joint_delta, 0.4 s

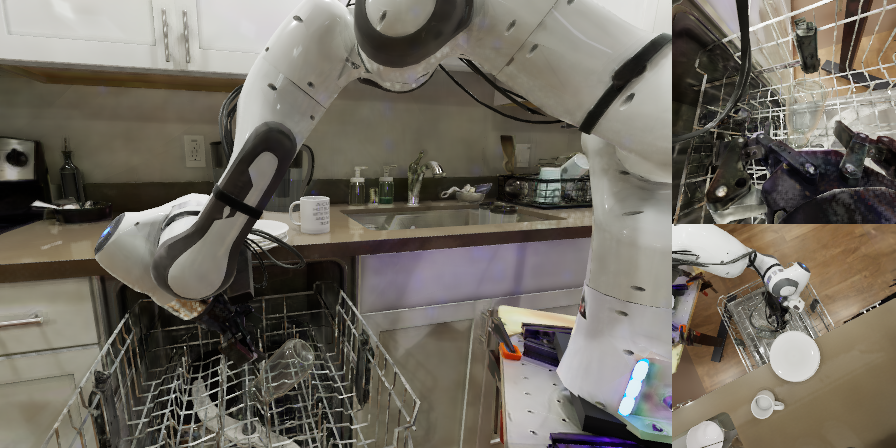R joints 10 54 4 -89 -37 109 6, 570 14 -145, -29 -60 -74, -59 73 -36, 83. Camera 184 526 224, 39 -90 -21, -92 -40 0

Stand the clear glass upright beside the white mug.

R486553505563535494508501
